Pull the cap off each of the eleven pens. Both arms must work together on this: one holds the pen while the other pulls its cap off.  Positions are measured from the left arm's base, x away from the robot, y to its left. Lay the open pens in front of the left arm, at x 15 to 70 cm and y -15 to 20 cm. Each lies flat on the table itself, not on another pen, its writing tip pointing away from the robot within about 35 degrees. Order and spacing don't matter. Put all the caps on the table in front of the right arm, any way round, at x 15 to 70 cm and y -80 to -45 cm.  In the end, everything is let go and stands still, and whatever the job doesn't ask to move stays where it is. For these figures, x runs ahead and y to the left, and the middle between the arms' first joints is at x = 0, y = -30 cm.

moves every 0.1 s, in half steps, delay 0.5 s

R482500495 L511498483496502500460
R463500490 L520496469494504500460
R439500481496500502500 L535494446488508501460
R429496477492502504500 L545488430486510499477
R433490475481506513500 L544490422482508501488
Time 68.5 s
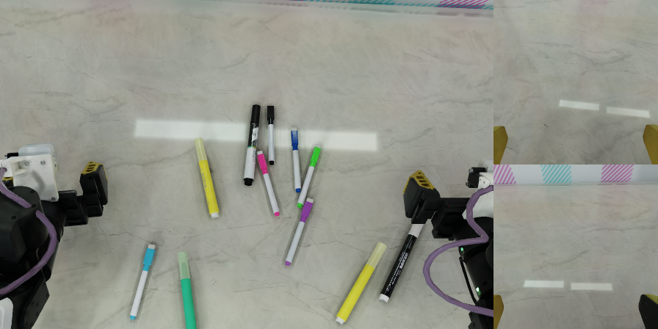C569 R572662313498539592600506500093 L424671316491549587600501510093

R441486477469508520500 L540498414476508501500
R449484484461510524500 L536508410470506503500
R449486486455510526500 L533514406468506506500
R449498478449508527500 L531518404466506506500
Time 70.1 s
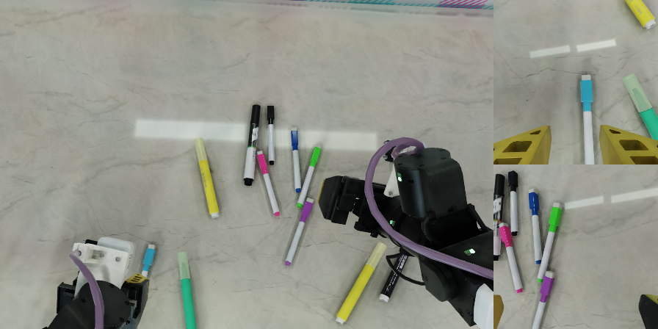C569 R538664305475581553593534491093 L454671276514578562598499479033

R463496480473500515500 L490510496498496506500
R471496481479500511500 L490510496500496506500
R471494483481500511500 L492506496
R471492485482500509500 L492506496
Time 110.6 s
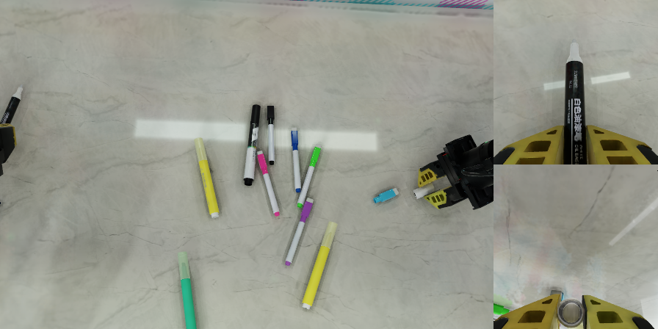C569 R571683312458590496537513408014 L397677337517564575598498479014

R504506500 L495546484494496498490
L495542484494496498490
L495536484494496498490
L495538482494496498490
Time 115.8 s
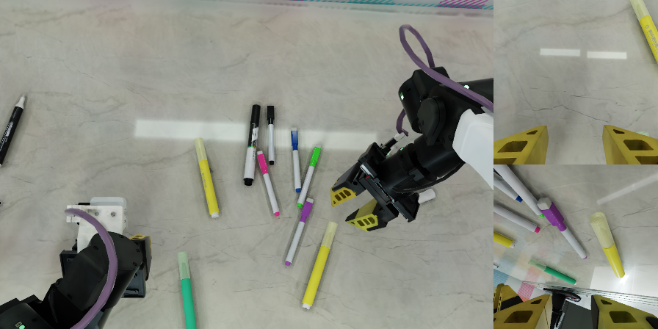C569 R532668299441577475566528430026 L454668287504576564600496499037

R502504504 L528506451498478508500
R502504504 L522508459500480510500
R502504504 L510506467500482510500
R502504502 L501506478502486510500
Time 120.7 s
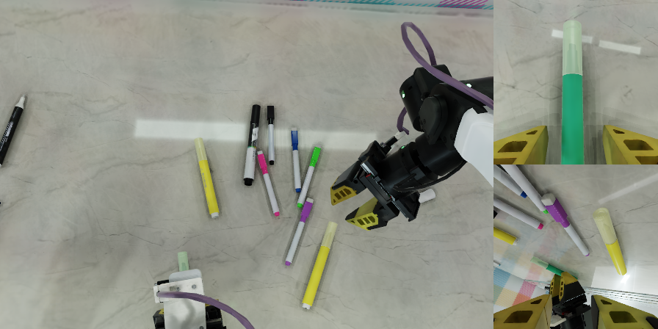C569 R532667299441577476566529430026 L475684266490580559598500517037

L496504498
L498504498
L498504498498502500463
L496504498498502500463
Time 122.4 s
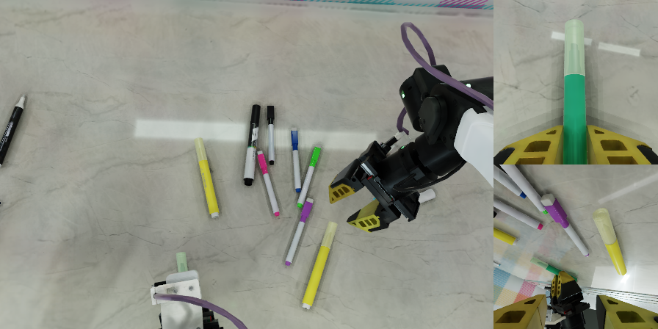C569 R532668299441577475566528430037 L474684266490579560598500517014

R420470492503472526500 L533432518503554520490
R421472482501472526500 L541434522505554518490
R421470478501472526500 L547434528505554516490
R423472474501472526500 L552438531505552514490
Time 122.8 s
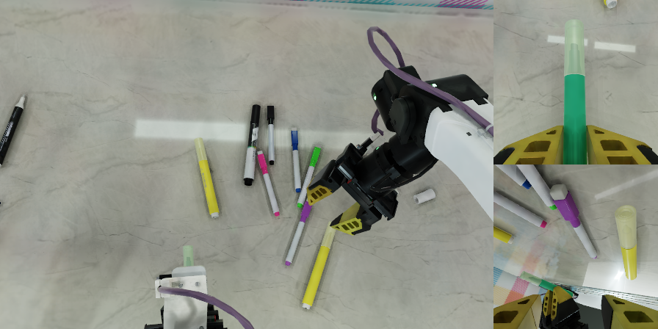C569 R524670299442576470571529435041 L477675267494579561600503506014

R429472471501474526500 L554442531504548510490
R447472475501480522500 L551446528506536502490
R457474476501484520500 L547450524506528496490
R463474478501488516500 L541454522506520494490
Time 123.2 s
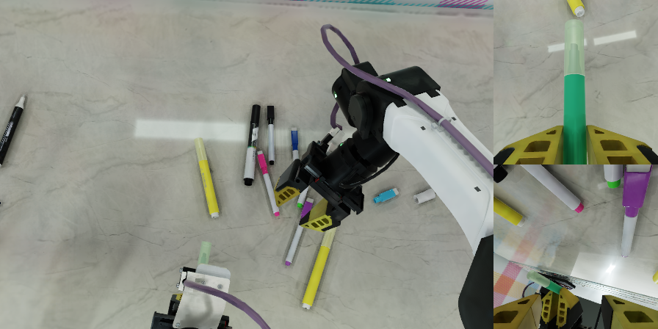C569 R511670298440571463576536445041 L480671268498579562597517481014

R465478478501490516500 L539456522504516492490
R467480482501492514500 L539456522506512490490
R473482481501494514500 L535458520503508488490
R477484483501496512500 L531462517503506488490
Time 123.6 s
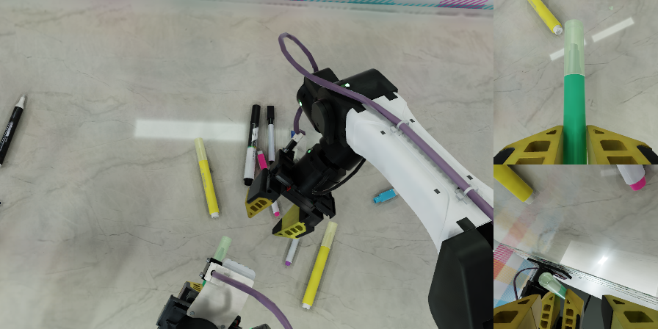C569 R502670294440566456579541454041 L483668271503579561589527462014

R477486483502496510500 L529464517503504486490
R475482485505498512500 L529464517503504486490
R475478487505498512500 L529464517505502486490
R477472489505500512500 L525466513505502488490
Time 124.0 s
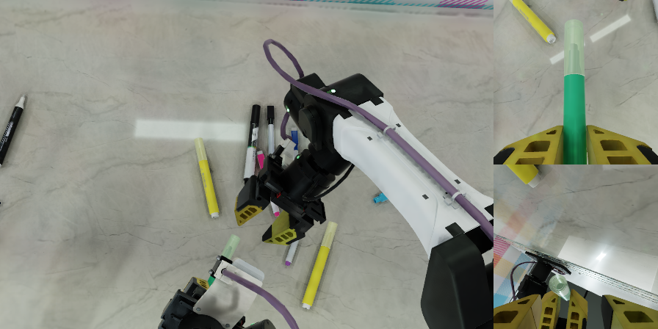C569 R498669291440565453579543457041 L485667272505579561585529456014

R482464493506500510500 L519472511506500490490
R484462497507500512500 L508482508504500494490
R484458501507500512500 L502488504
R484456501509500512500 L500490502
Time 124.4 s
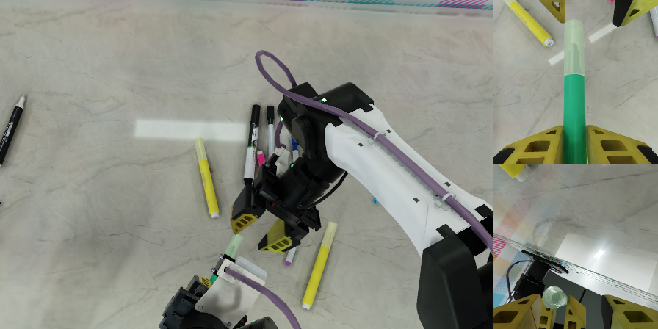C569 R497671289440564451580543458041 L486666272506579561585528455014

R486456501507500512500 L500492500
R486456501508500510500 L500494500
R488458501506500510500
R490464500506500508500
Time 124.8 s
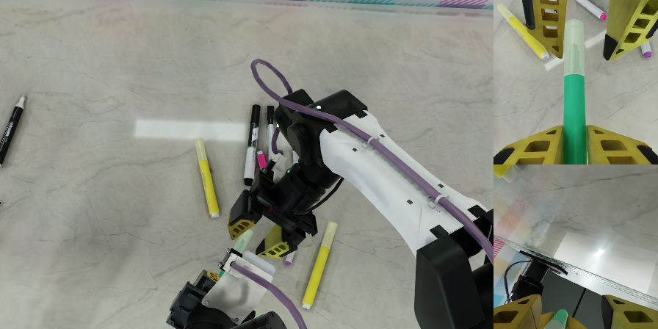C569 R496673287440563451580542458041 L489664274510578562585526454014

R494480500504500506500
R498494500
hold
R500504500
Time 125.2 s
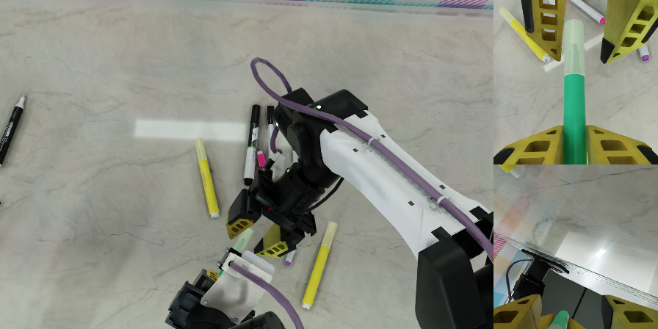C569 R495671287439563451579544458041 L489662274511578562585525454014

R500504502
R500504500
R500504500
R500504500
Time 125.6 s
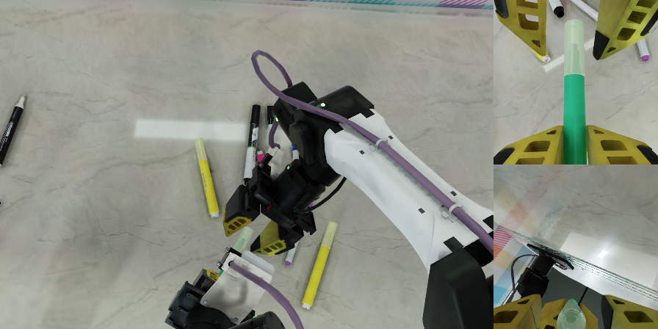C569 R494667287437562453578548459041 L489662274511578562585525454014

R500504500
R502504500
R502504500
R500504500
hold
hold
R502504500
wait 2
R500504500498500500460
R500504500498500500460
R500504500498500500482
R502504500498500498488
R502504500498500498488
R502504500498500498488
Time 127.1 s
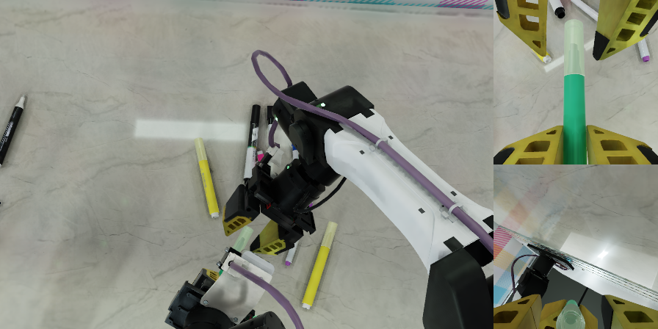C569 R494667288437562453578548459030 L489662274511577563586525455014

R508502508500502500490 L492502492498500504490
R517500517502504500490 L483504487496500510490
R523498529506506500490 L475508475491500516490
R530496537512506499490 L466510466485502523490
R537494550520508497490 L460516454481504527490
R545494566528508497490 L453524444478508533490
R559498567528512491490 L434530467477504529490
R574500570527516487490 L413532488479502525490
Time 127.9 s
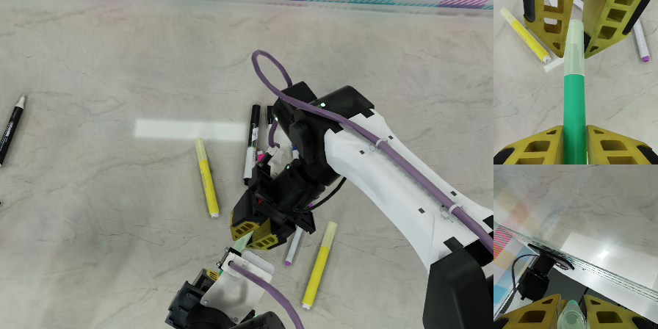C569 R494667288437561453577548459014 L489662274511577562586525455014

R588504572527522483490 L392534509479500521490
R597502559521526477490 L379532524483496519490
R581494524509522476490 L386526538489496513490
R561488511507518478490 L416524534490502504490
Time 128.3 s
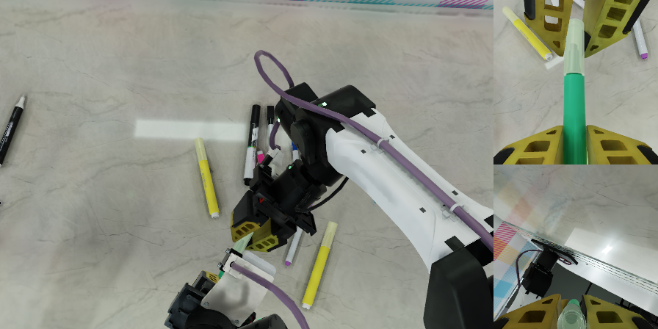C569 R494665287435559452576548456014 L489660273509579561585526454014

R557486509505520480490 L430522536490506496490
R561488511503522478490 L442520541494506490490
R569488517503526478490 L448516543495506486490
R569488517503526476490 L452516544495508486490
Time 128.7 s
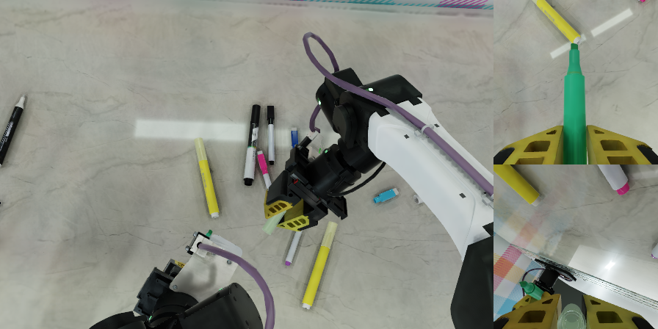C569 R507668296435566463574545450014 L476662278501582558586528458014

R567490513501526476490 L454514546497508484490
R565490511501526476490 L456514546497508484490
R567492511501528476490 L460512546499510482490
R569492511501528474490 L462512548501510482490
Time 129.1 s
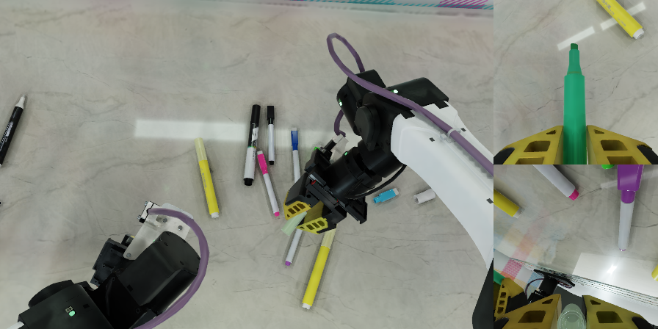C569 R515669296439571466574537443014 L461663286497583556589528463014

R569492513501528474490 L462514548501510482490
R569492513501528474490 L462518550499510482490
R569494509499528474490 L463520552497510482490
R569496509499528474490 L465518556499508482490
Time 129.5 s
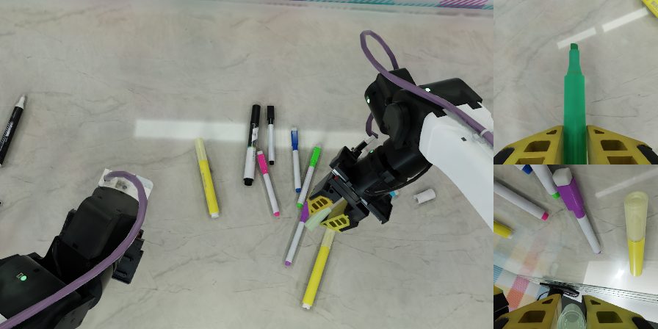C569 R524669297442576471569527433014 L450664296497583555592524469014

R569498509499526474490 L469504566505508480490
R568502507499526472490 L472496573509508480490
R568506505499526472490 L470494574509508480490
R568510505499524474490 L468496574507508480490
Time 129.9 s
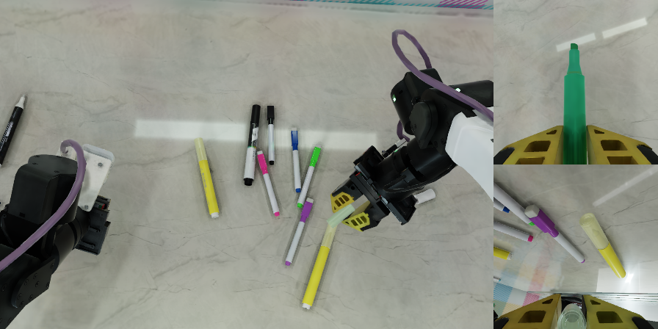C569 R533670298446581475562517423014 L439665304499583556595519474014

R564514507501524474490 L465500572507508480490
R563520509501524476490 L465502570507508480490
R554526507501520476490 L465510568507508482490
R548532508503518478490 L465516568507510482490
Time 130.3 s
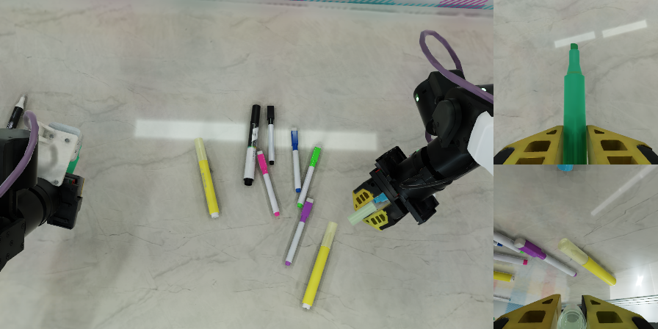C569 R542672299452585477553508416014 L428667312501584555597513479014

R538534508503512484490 L469530566509510482490
R532536506503508488490 L473538559509508484490
R526528509506506490490 L490530543509510486490
R522528505504504490490 L502530534509512488490
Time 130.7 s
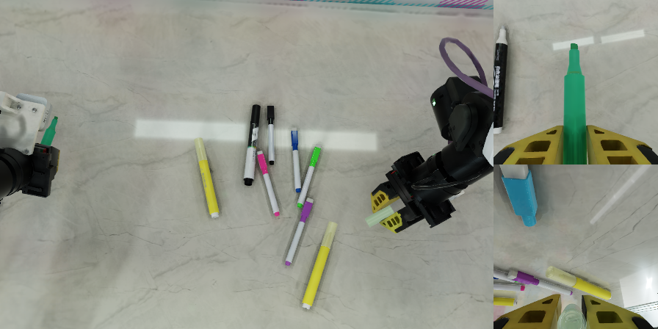C569 R550676299457588479544500410014 L418668322503583555598508484014

R520528503502504490490 L508528532511512489490
R518528503502504492490 L505532530509512490490
R518528501500504492490 L505528526509512490490
R518528499498504492490 L507522520510512492490
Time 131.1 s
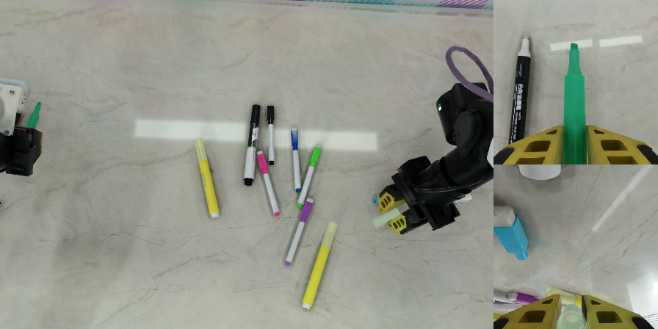C569 R553680299460590481540498408014 L409673330505583555599503487014

R518526499498504492490 L511516519510512492490
R518528497498502492490 L515520515508512492490
R518526495498502492490 L514526509506512492490
R518526495498502492490 L514524507506510492490
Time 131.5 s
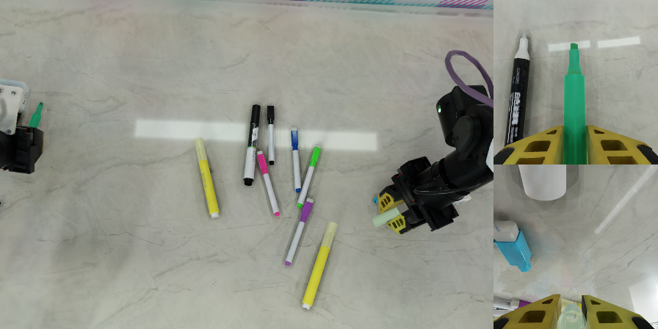C569 R554682300460590483539500408014 L408679333506583555599501487014

R518526495498502492490 L514524505506510492490
R518526495496502492490 L516528503506510492490
R518524495496502492490 L516528499504510492490
R518522497496502492490 L518526495502510492490
